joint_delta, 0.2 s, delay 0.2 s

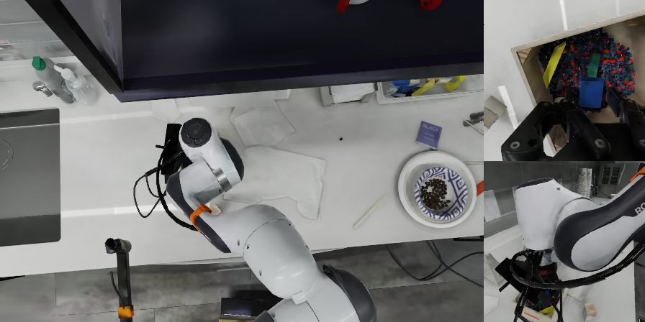R joints 20 30 11 -102 -8 132 129, 567 329 31, -1 0 -100, 100 -7 -1, 50. Camera 346 223 1296, 18 1 -98, 4 -100 0

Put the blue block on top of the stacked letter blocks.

R501507499502499511502500
